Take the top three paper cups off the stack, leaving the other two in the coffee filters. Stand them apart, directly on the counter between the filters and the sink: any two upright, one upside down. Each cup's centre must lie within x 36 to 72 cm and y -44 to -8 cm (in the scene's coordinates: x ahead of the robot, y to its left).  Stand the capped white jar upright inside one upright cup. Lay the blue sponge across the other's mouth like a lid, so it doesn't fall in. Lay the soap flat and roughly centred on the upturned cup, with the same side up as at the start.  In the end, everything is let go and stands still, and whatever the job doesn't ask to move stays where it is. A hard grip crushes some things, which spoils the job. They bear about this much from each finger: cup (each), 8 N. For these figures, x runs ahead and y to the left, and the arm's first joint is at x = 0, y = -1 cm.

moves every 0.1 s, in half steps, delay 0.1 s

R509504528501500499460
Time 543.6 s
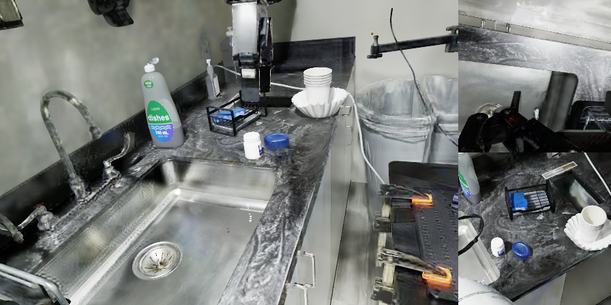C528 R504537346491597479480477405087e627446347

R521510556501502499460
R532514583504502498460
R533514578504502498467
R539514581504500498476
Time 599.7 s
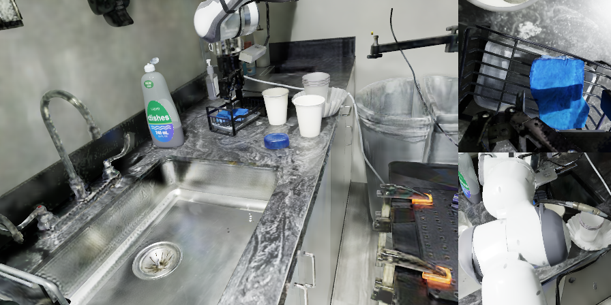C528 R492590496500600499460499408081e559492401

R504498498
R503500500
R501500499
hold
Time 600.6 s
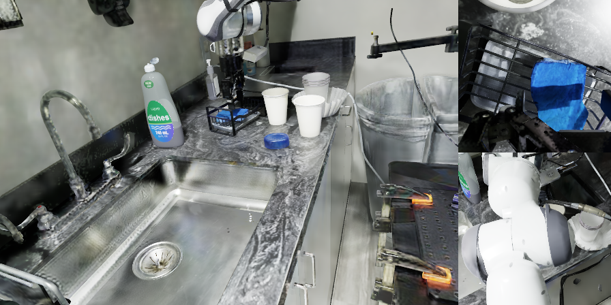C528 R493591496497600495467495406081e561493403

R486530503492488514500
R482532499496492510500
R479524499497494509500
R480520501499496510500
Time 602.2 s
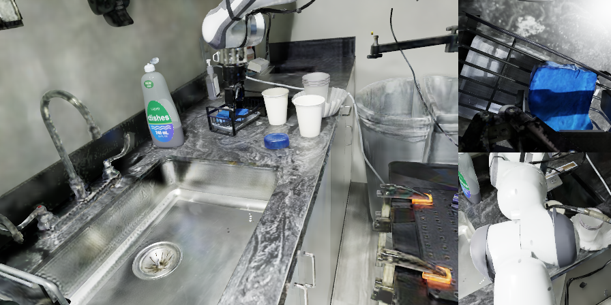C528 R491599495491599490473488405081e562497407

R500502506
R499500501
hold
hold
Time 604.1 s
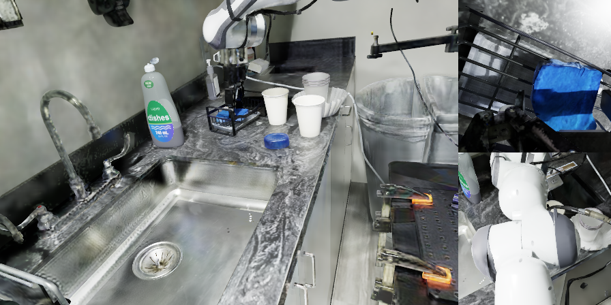C528 R491600496490599490473487404080e562498407

R501500499500500500460
R501500499500500500460
R503500497500500500460
R503502497500500500460
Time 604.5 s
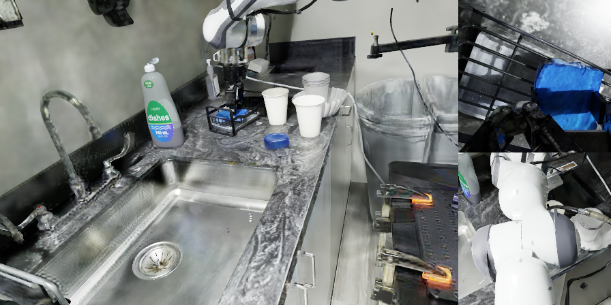C528 R491599496490599490473488404055e562498407

R503502497500500500460
R503502497500500500460
R503502497
R503502497
R503502497
R503502497
R504498498500516500490
R507492501500534500490
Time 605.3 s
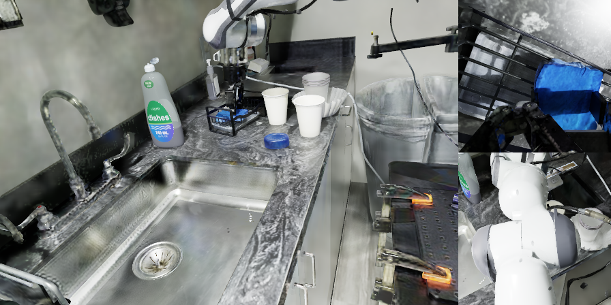C528 R491599496490599490473487405055e562498407

R510484504500546500490
R511476505501550499490
R520458499508536497490
R525438494513524495490
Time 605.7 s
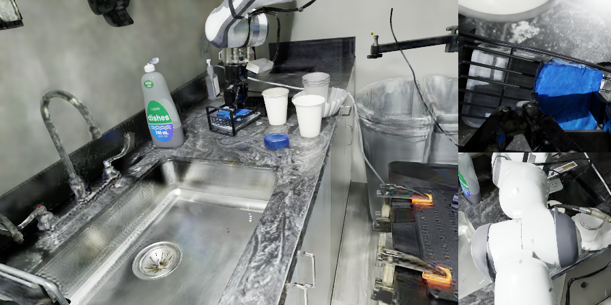C528 R492599497488599491455487412055e562495406

R535408483525514494490
R547384479534510490490
R569362480527506492490
R583350479514504497490
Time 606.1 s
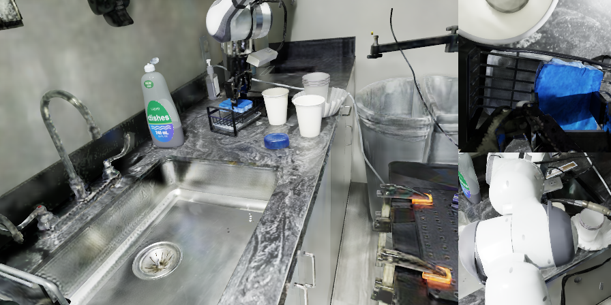C528 R496589496490599502449497414055e564484399

R599378489503502500490
R609412498
R608446500497498500490
R581468499
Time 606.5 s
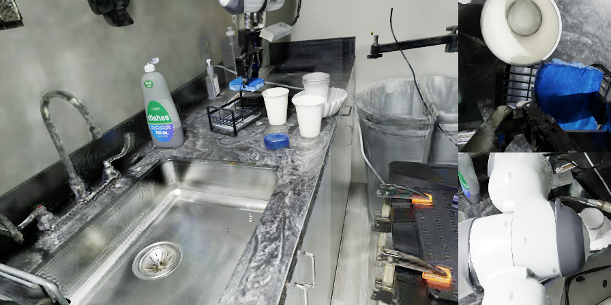C528 R509573495489599505447499415055e571470392

R565482501497496500490
R552490503
R545492507
R540490510500498503490
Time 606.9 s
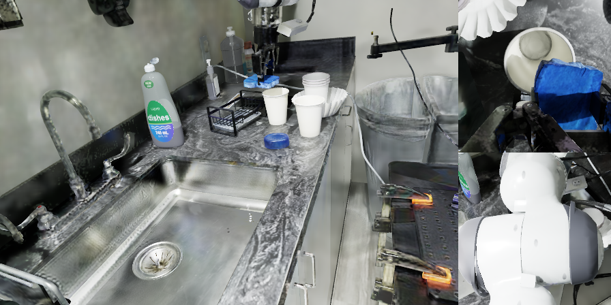C528 R519574493490599502447496415055e576466391

R532486513
R524484515
R517482516503498506490
R513482518503498506490
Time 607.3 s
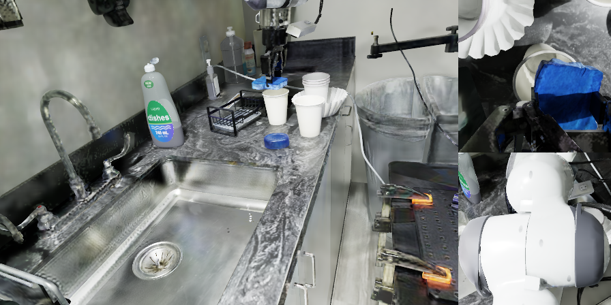C528 R525575493490600500448495415055e578465391

R512482519504498504490
R513482521504498504490
R509480520506498505490
R503478520506500505490
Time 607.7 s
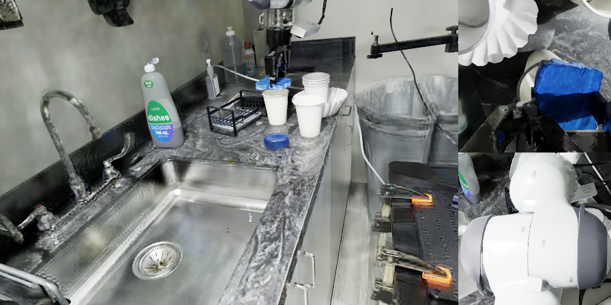C528 R528576492490600499448494415055e579465391

R499478521506500505490
R496476521506500505490
R496476521506498505490
R496476521504498504490
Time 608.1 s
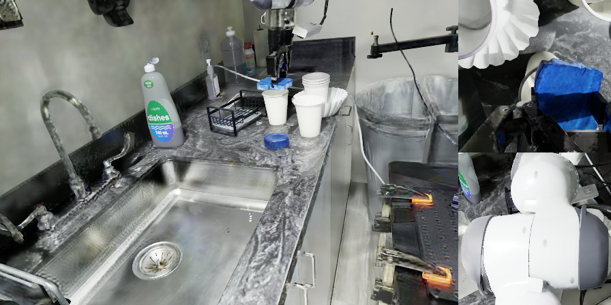C528 R529576493490599499448494415055e579464391

R498480517
R498486514
R496492510
R496498507
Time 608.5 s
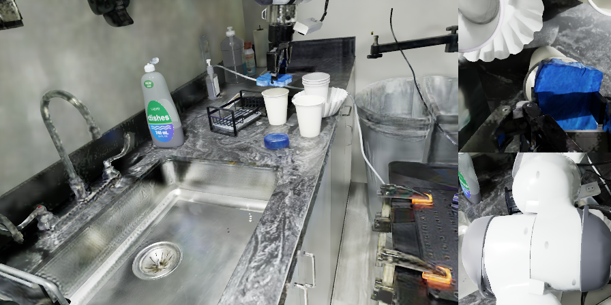C528 R529573494488599501449495414055e580464391

R496502504
R497504503
R499506501
R499506501
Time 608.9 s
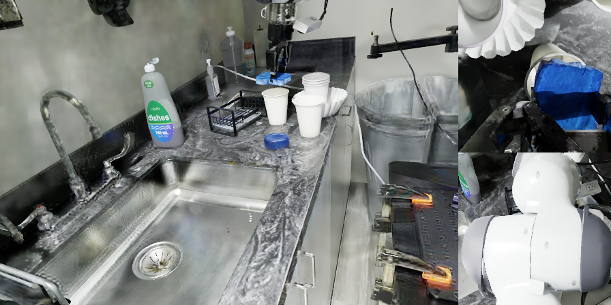C528 R528573495487599502449495414055e580464391

R499506501
R500504500
hold
hold
hold
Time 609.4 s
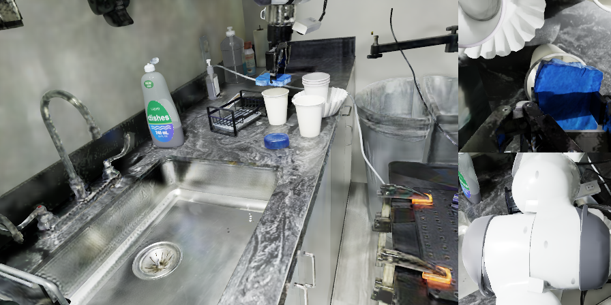C528 R528574495488599501449495414055e579464391

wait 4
R499510499
R500520500
R500520500
R500524500
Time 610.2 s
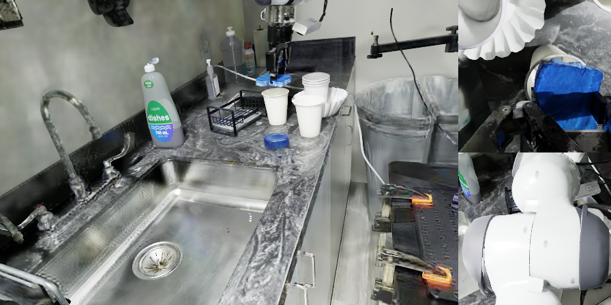C528 R528574495488599500449494414055e579465392

R500524503
R499524504
R497524506
R497524506
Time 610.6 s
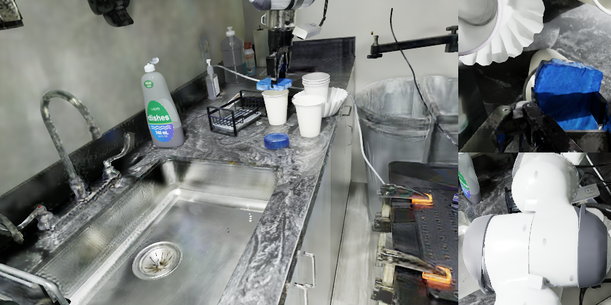C528 R528578494489599499449493414055e578466392

R497522506506502503490
R497520506506502503490
R499514504
R499508501
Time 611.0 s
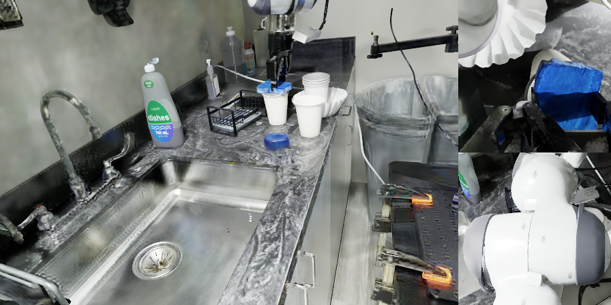C528 R528580495489599500448494415055e577467393

R499506501
R499504501
R499504499
R498502496
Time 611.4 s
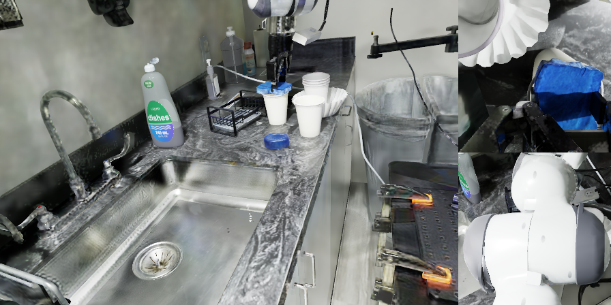C528 R528581496488599501448495415055e577467393

R500500494
R501496496
R503496494
R503496494
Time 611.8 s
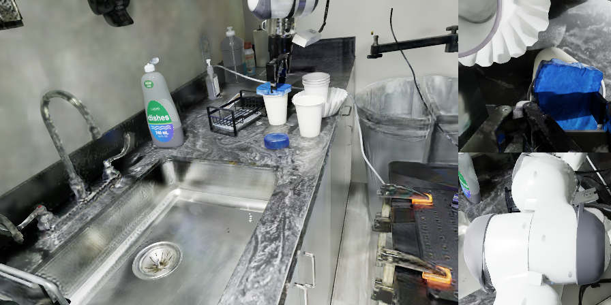C528 R528582496488599502448495415055e577467393

R501496496
R500496497
hold
hold
